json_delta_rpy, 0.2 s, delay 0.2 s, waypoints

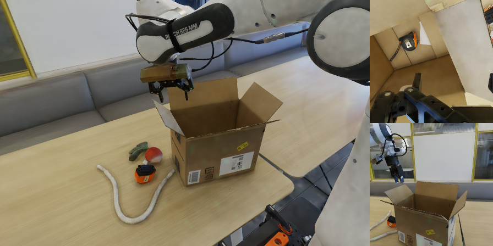R 594 76 381, 1 -21 -98, 60 78 -16, 84. Camera -30 429 790, 69 -44 -58, -53 -85 0

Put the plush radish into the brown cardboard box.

{"arm": {"position": {"x": 38.9, "y": 59.8, "z": -0.3}, "rotation": {"roll": -5.4, "pitch": 3.2, "yaw": 13.1}, "grip": 1.00}}
